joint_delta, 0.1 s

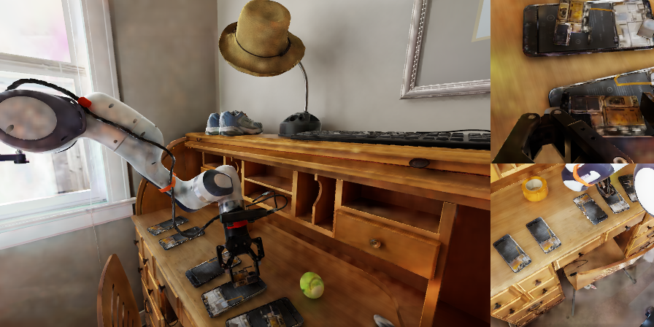R joints -12 59 -8 -71 -32 115 -55, 626 -337 210, -31 -52 -79, -84 54 -3, 69. Camera 232 -642 638, 78 60 -19, 61 -79 0

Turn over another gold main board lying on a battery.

R382377588359610608391460
